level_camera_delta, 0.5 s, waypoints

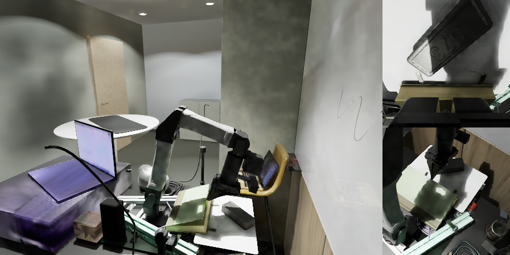R 65 454 717, -24 97 4, -17 0 -99, 0. Camera 585, 0 25 97, 100 0 0

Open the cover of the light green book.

R435435474490525465500
